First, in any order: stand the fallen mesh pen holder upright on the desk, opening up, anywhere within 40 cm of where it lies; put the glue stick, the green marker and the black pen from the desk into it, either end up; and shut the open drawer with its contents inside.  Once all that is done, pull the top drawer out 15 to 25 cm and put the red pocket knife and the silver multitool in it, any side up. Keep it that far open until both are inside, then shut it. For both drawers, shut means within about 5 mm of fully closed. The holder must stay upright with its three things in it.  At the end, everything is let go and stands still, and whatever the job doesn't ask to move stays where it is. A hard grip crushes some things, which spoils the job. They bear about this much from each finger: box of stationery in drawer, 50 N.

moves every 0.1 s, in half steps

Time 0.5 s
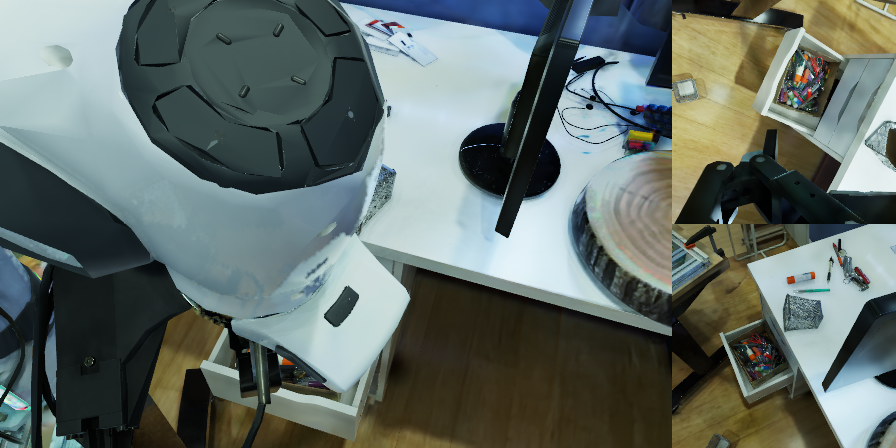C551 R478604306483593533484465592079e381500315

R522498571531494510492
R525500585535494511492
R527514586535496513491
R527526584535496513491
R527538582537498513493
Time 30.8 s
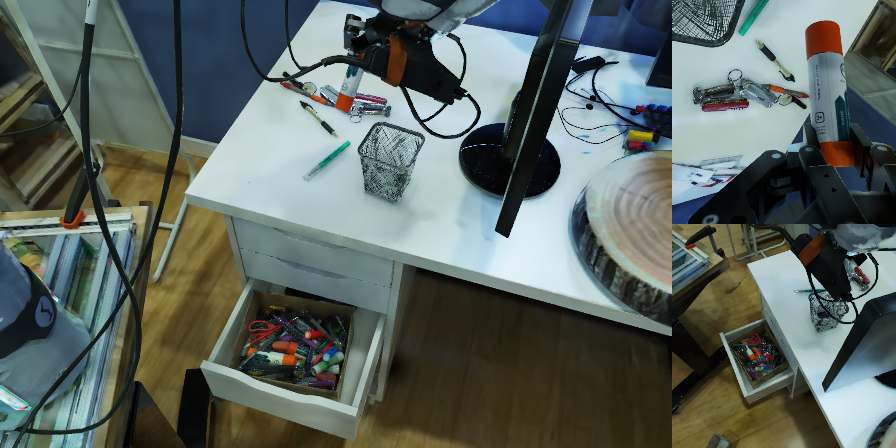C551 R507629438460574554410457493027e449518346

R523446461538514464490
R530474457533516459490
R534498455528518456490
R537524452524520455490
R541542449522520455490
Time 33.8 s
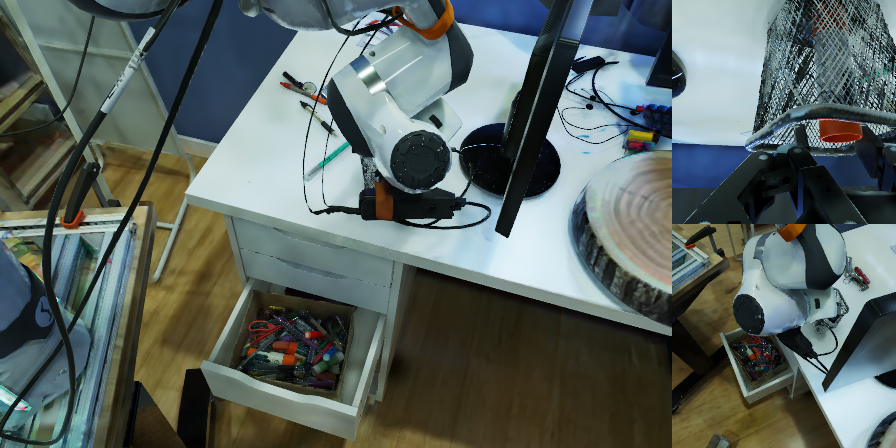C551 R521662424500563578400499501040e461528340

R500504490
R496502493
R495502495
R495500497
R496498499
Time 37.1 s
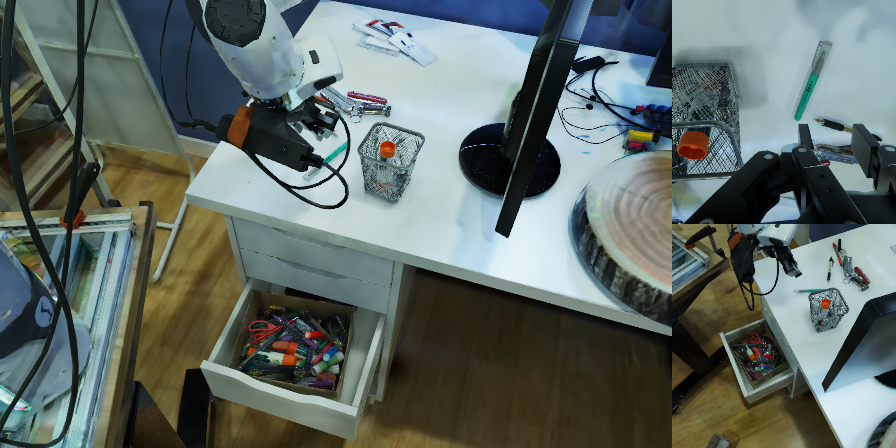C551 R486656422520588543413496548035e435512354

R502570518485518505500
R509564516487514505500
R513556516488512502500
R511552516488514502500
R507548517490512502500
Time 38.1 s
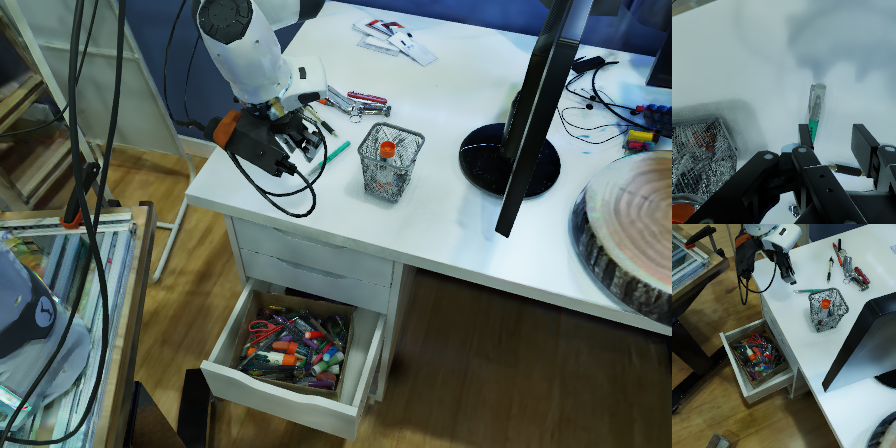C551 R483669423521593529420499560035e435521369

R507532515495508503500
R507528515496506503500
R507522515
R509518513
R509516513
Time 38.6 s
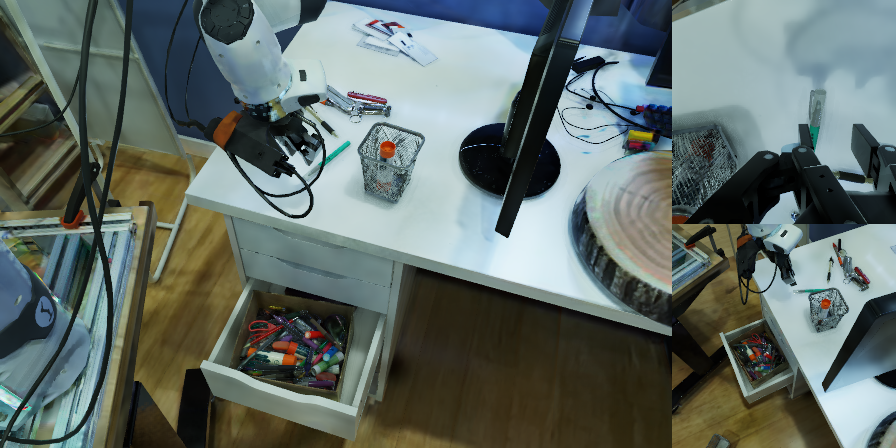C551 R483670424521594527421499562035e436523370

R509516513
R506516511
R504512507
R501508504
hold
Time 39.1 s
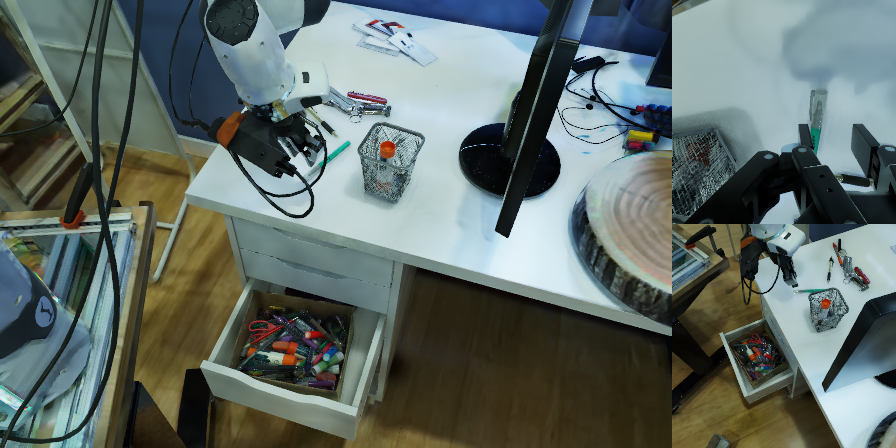C551 R483673425521594526422499563035e438525372

hold
R502494498
R502494498
R502496498
R502496498
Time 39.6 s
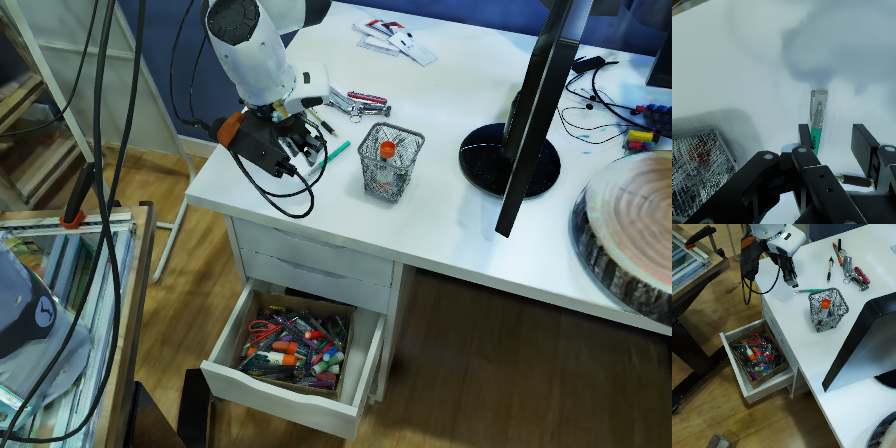C551 R484673425521594526423499563035e438526372

R500496498
R498496500
R498496500
R498496500
R498496498
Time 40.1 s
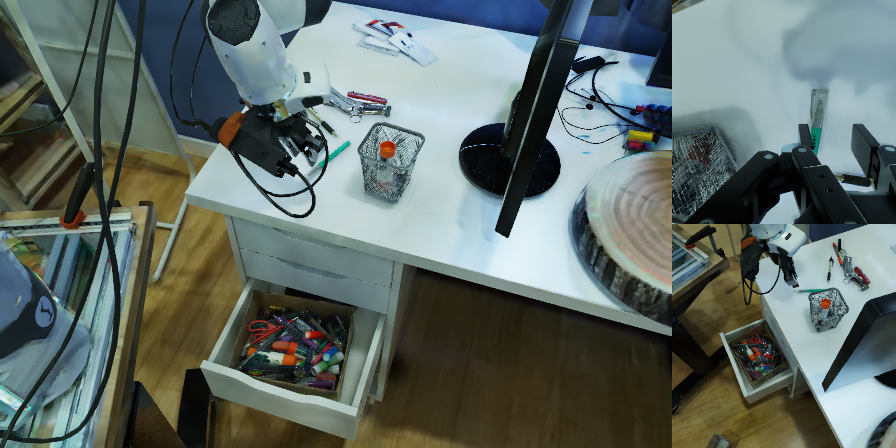C551 R484673425521594526422499563035e438525372

R498496498
R498496498
R497498496
R497498496
hold
hold
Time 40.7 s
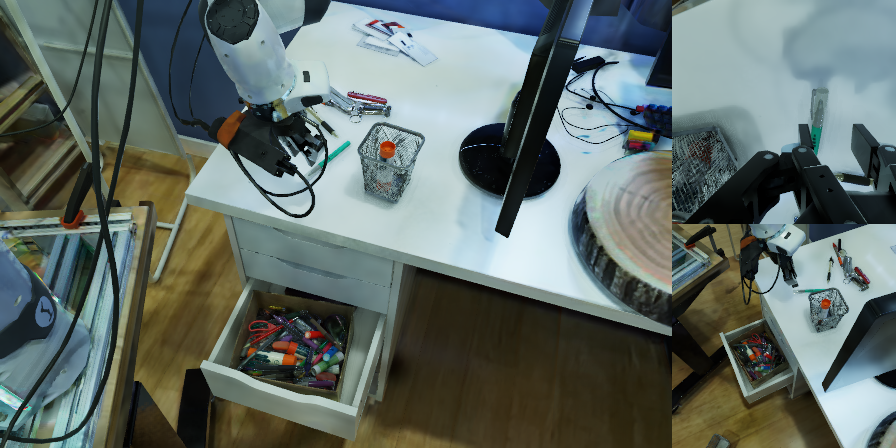C551 R484672425521594526422500563035e438525372

hold
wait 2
R508530511502494500500
R516558517502490500500
R517560515500492500500
R519570515
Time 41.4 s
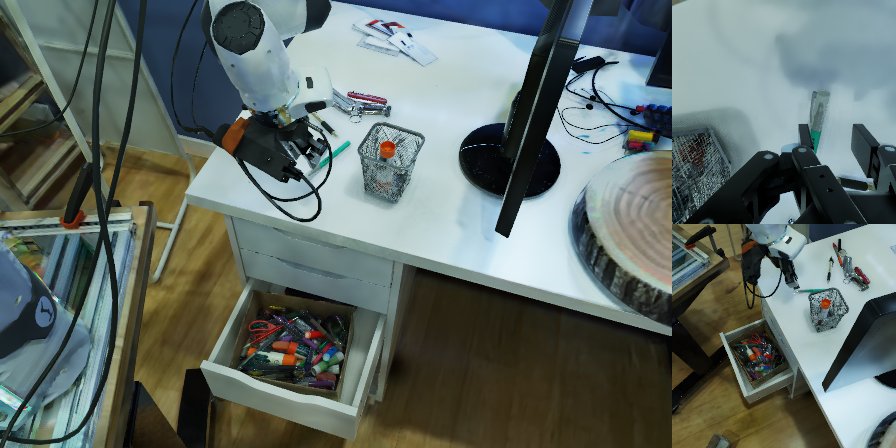C551 R484676426519594528420498560035e439527373

R520574520
R521570524
R521566522
R518554519
R517544515
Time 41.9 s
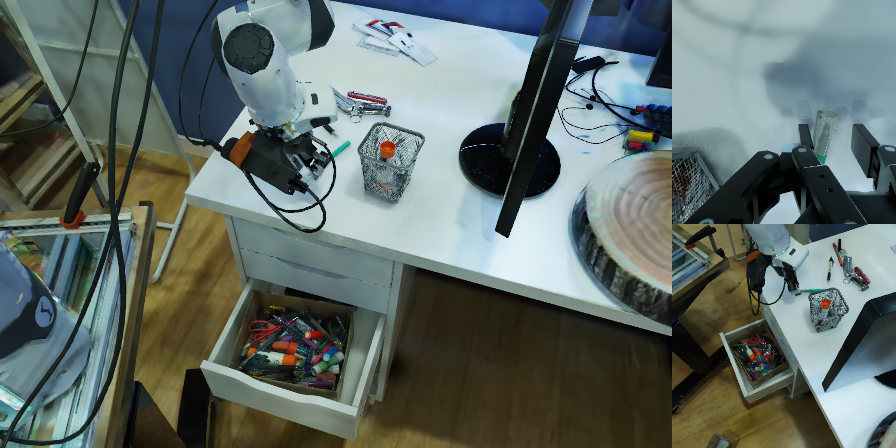C551 R485684428518594528420498559035e440533378

R519532513
R516524511
R516518509499500496465
R516518509499500496465
R514518507499500496468
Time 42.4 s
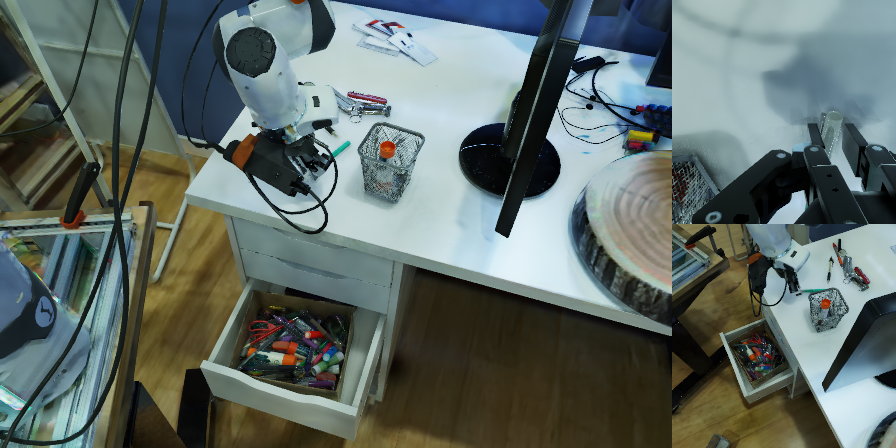C551 R486686428519594528420498559022e440534379

R512518508499500496478
R507516507500500498487
R503516504500500500487
R500516500500500500487
R500516498
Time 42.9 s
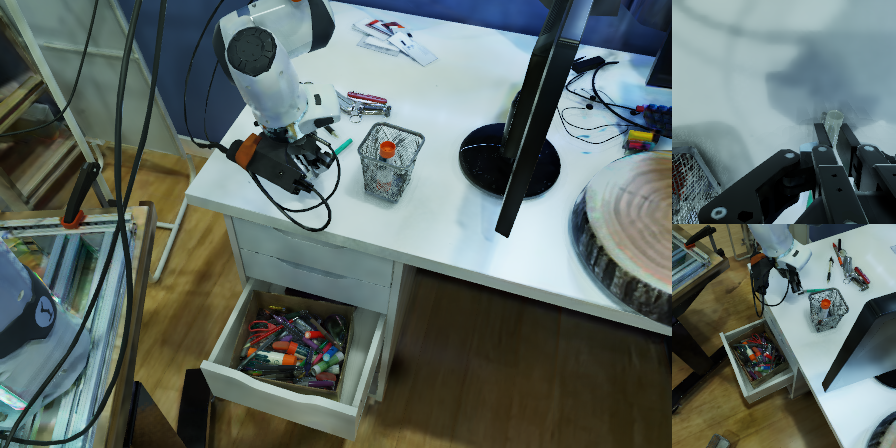C551 R487686429520594528419500559013e438535381

R499516496
R499516496
R499516496
R499500496
R499486496
R499456496
R499426494
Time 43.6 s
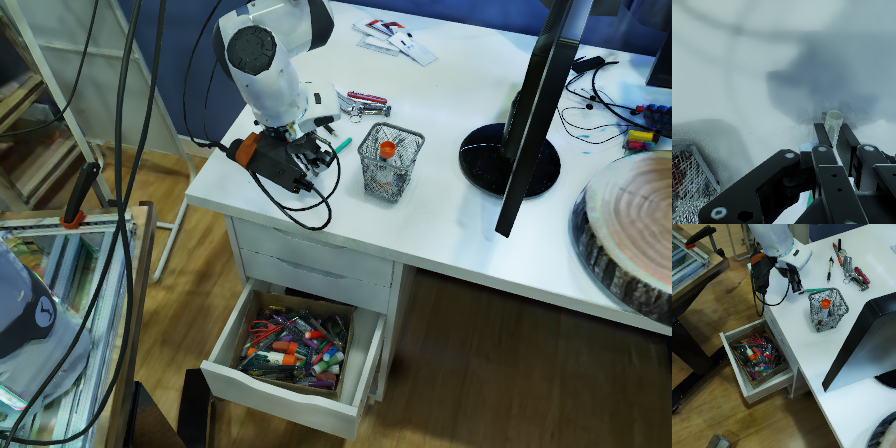C551 R487685430520594528419500559013e439534380

R500398492
R502380489
R501402485
R498432482
R494464479
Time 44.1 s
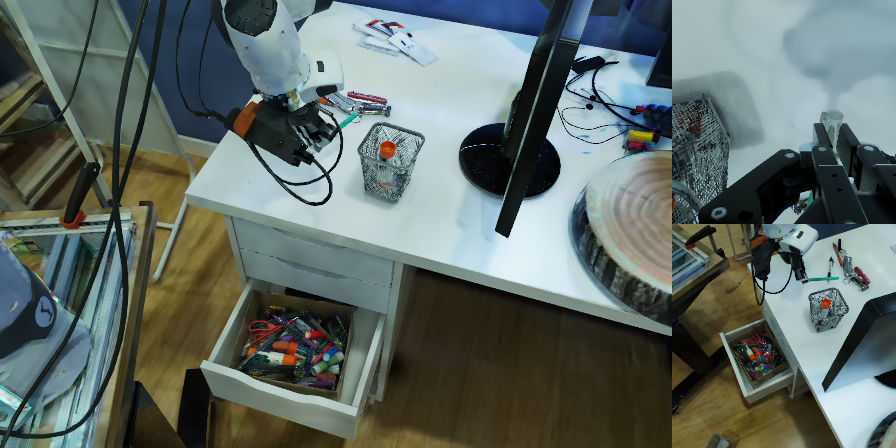C551 R489671432521593529420498561013e444528370

R487482478496496501490
R488486480494496499490
R495486485
R502486491
R504488497
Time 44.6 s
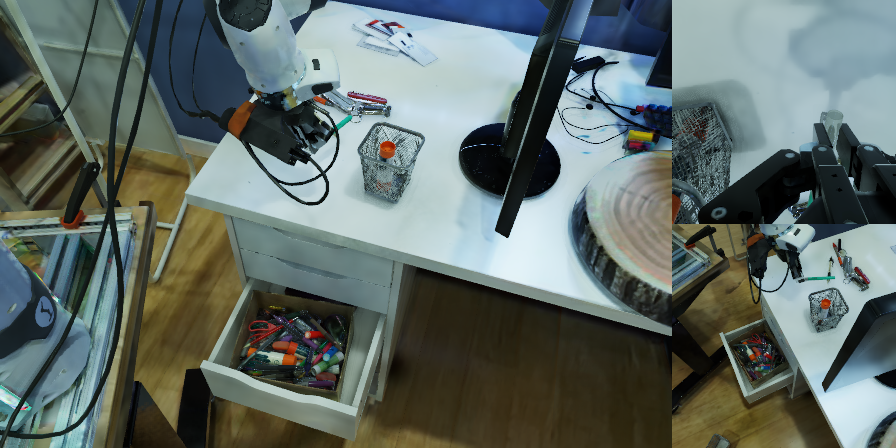C551 R487670429520594527420500559013e444527368

R504492499
hold
hold
hold
R498504500
R498504502
R500504502
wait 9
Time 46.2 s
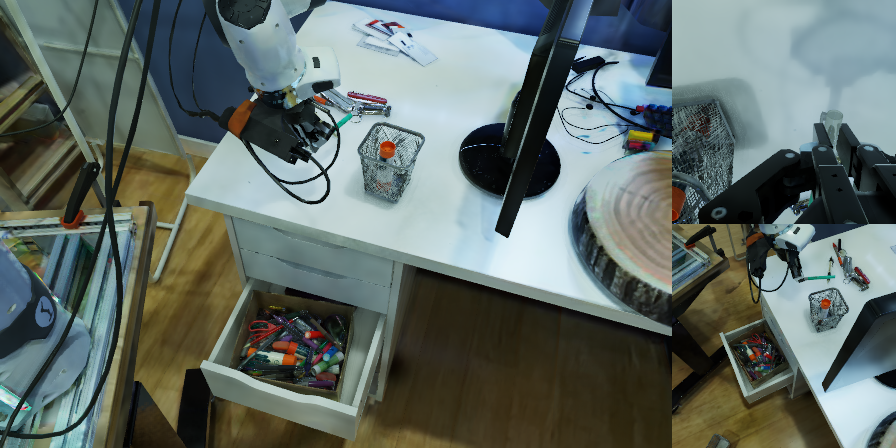C551 R487669429520594527419500559013e444526367

hold
hold
hold
hold
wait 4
R509484496507486496490
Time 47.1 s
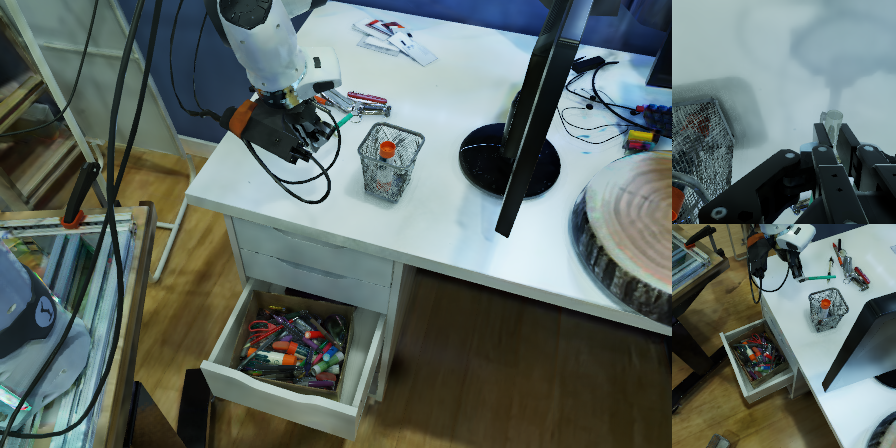C551 R487669429520594527419500559013e444526367

R521468494516472491490
R531454490522460487490
R533438479526456485490
R529426474524452487490
R523422473520448490490
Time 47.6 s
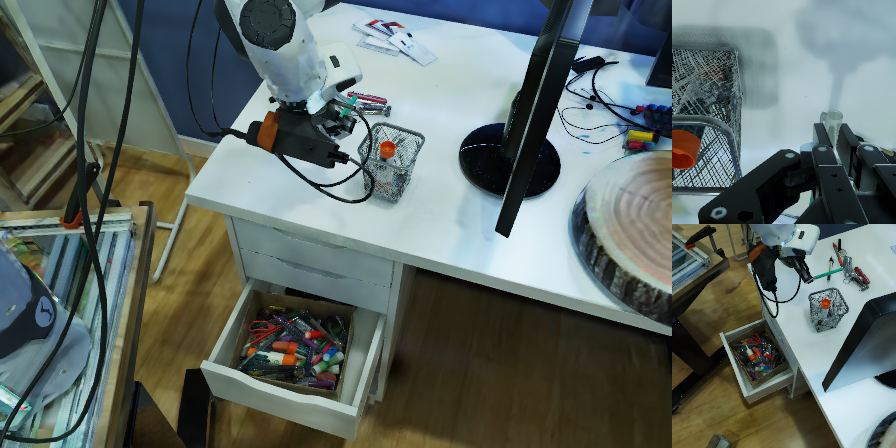C551 R496664430519589542408502538013e442521362

R519424472515446495490
R509428472508446500490
R500432471501446506490
R496436472493448507490
R496438470485452509490
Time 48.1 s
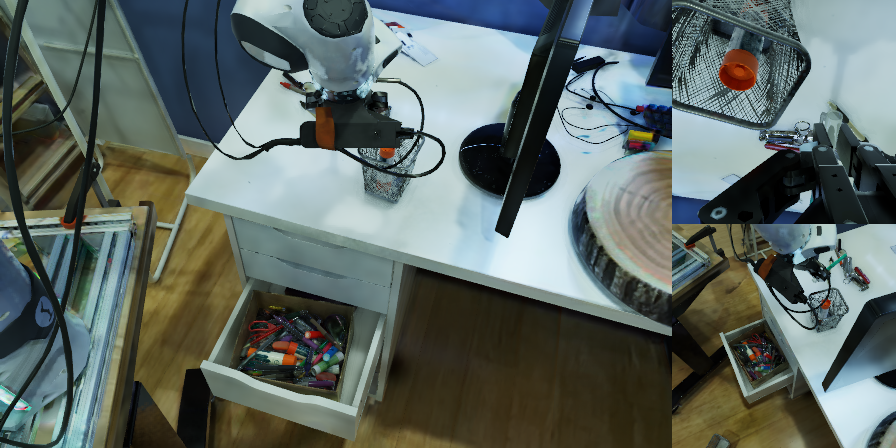C551 R504653428505587549400505503013e440514352

R498440468479454508490
R500444467471458510490
R505444473469460508490
R509446476464464505490
R514450477460466504490
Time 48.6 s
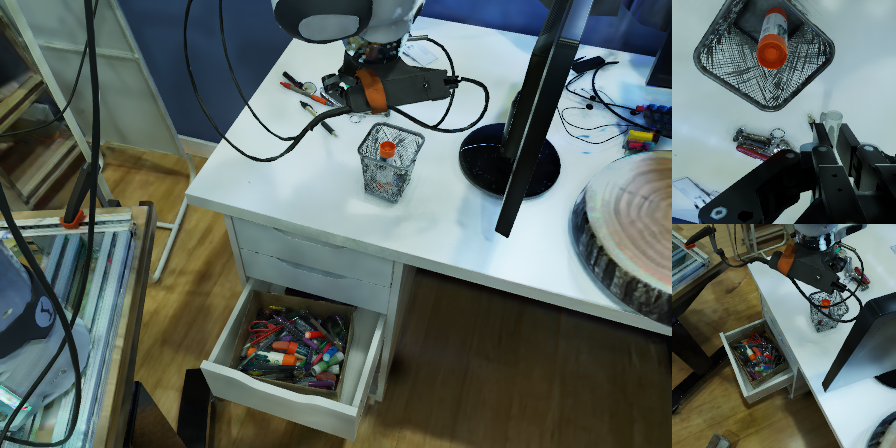C551 R507643424492594532404501473013e436511350

R514454477456470503490
R516456476453474501490
R520458476453478497490
R524462477450480496490
R526466476448482494490
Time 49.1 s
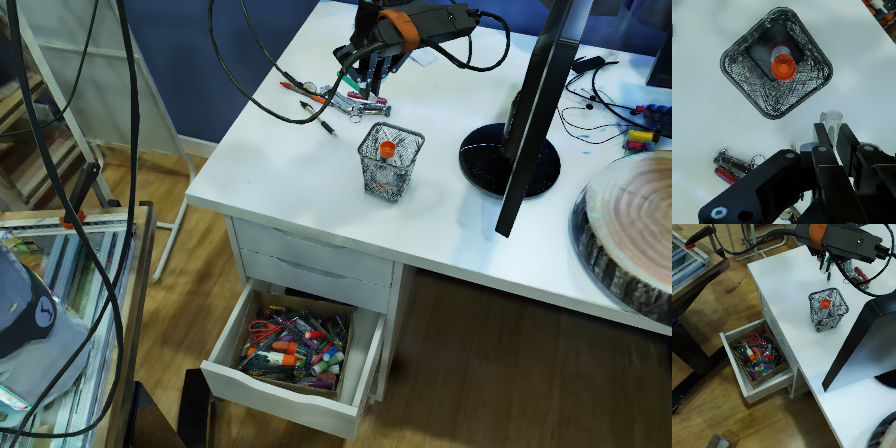C551 R511634422493600503411495455013e435512353

R528470476447484490490
R530472478446488486490
R530474478446492484490
R532478475447496480490
R536480475448498476490
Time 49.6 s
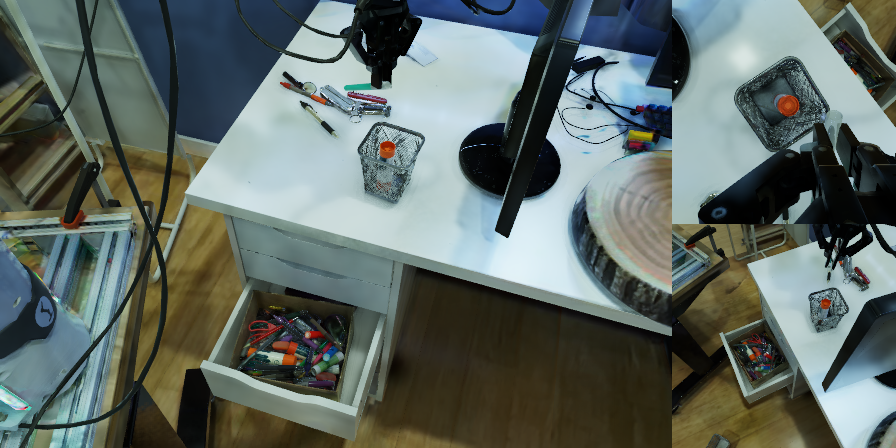C551 R515629420503597475415490449013e435515360

R538484474450500473490
R539486472449502471490
R542490473451504469490
R542490473452504465490
R542492473452504465490
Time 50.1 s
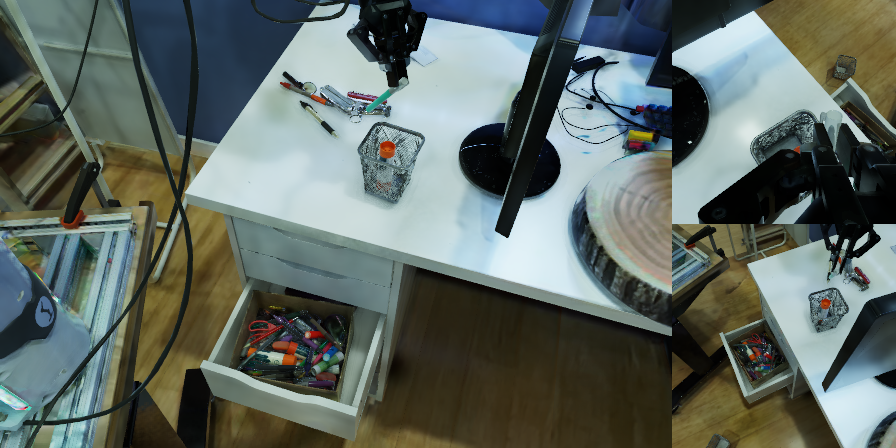C551 R522627417523582448415492449013e435522370

R542492473452504463490
R542496473454504462490
R542498475453504460490
R538514478458506464490
R533528483463506467490
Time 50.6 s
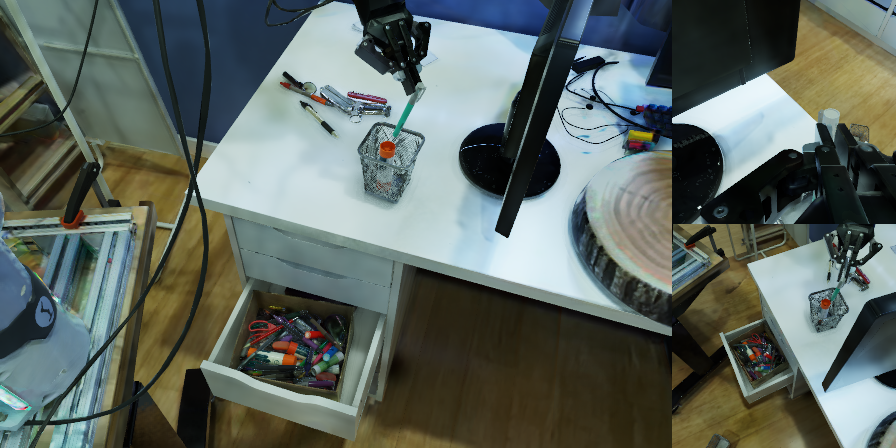C551 R528629415540560430414497449010e435532380

R520550490473506475490
R511566496482506483490
R506574499489506488490
R504572499492506491490
R504556499495506493490
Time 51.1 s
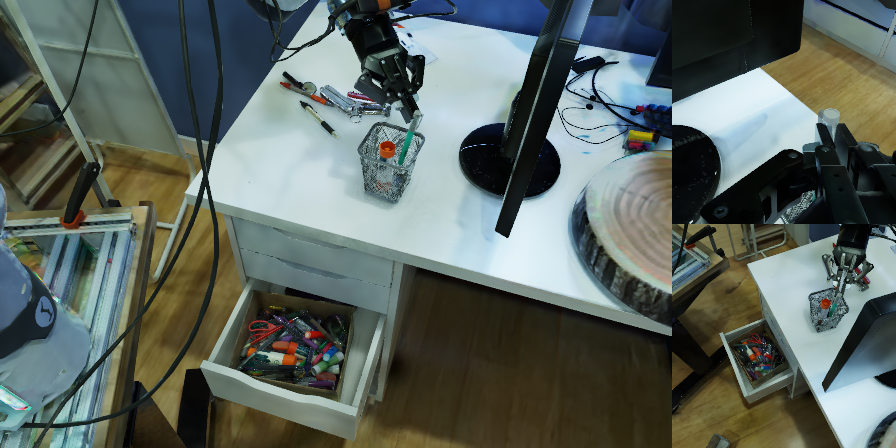C551 R529643416543551426414499449010e436544388

R504550501497506495490
R502544502497506495490
R500540500499506496490
R498538500499506496490
R498532498500506498490
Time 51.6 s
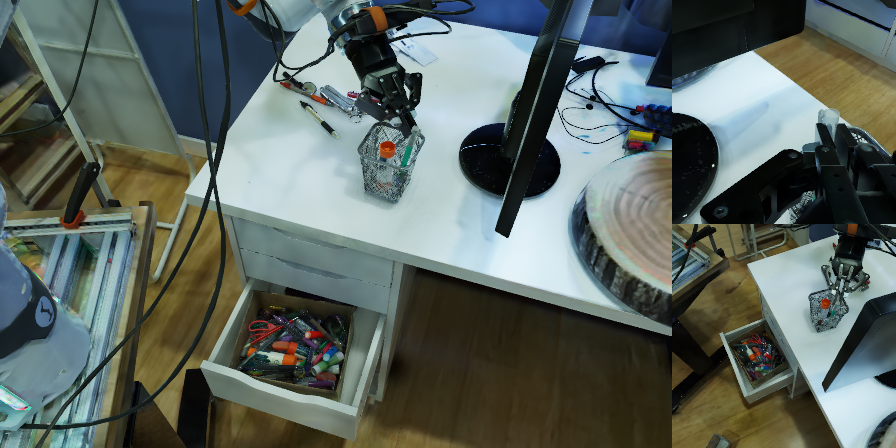C551 R529652417544549425414499449010e437552391

R497522496
R497518496502506498490
R495518497502506498490
R495518495502506498490
R495522495502506500490
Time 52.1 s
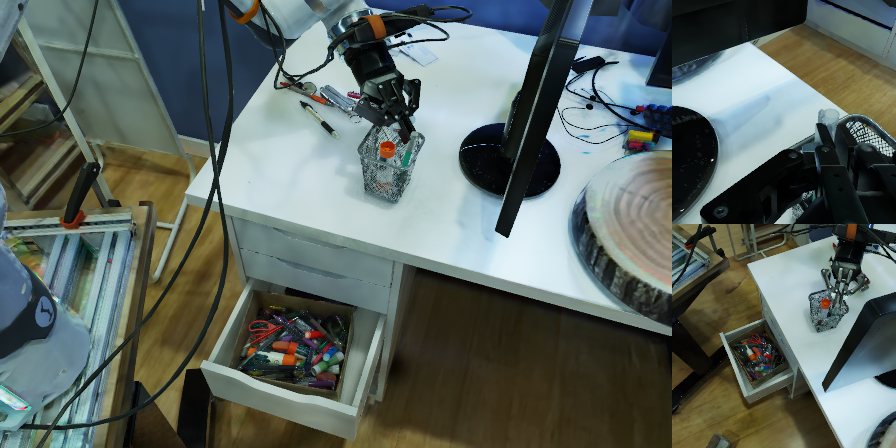C551 R529656418544548425414499449010e438555392

R495522495502506500490
R495516495502506500515
R495512493502506500515
R496506493502506500514
R496504493502508500506
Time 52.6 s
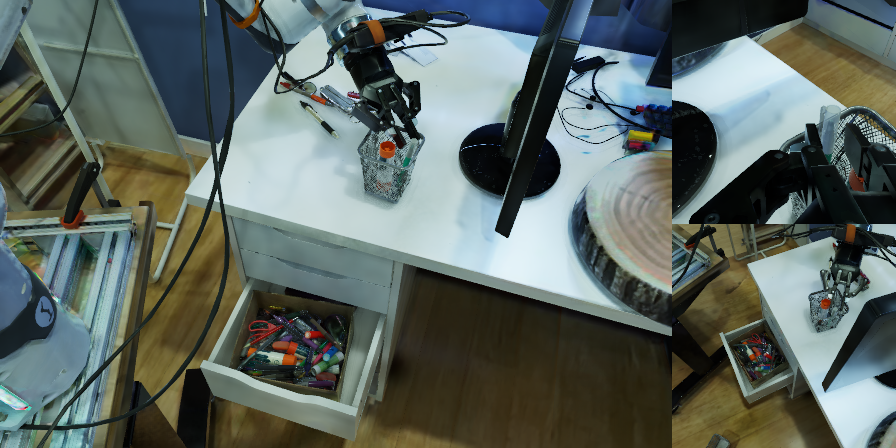C551 R529658418545548425414499448024e438557392

R496504493502508500500
R494504491502508500500
R496502489502506500500
R496500491
R498498492
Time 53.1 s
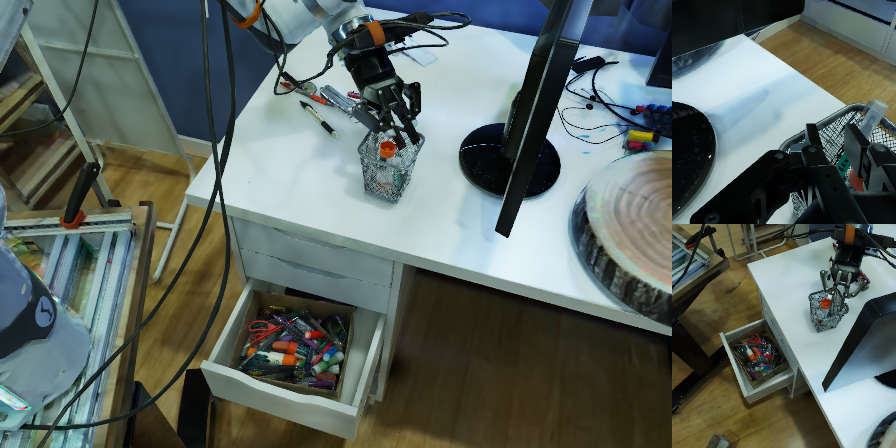C551 R529659418544549424413500450024e438557392

R497498495
R495498497
R496496499
R496496499
R496496499
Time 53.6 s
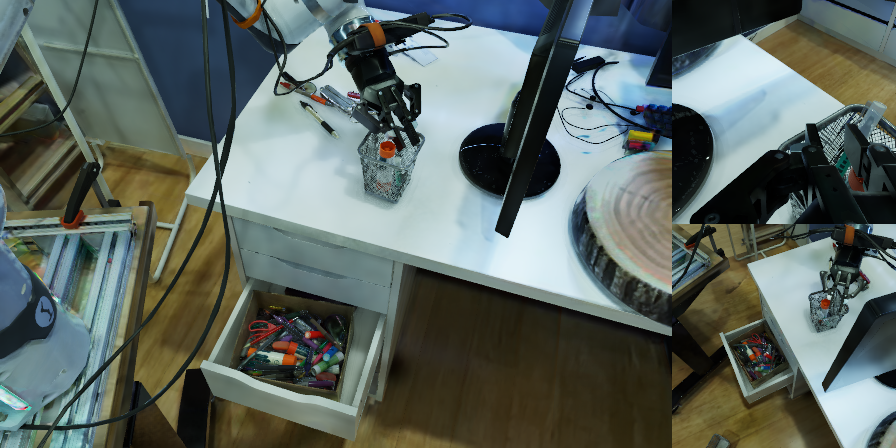C551 R529659417543549424413500451024e438557392

R498496498
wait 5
R487476519
R476456535
R461456559507498503500
R450462575512498508500
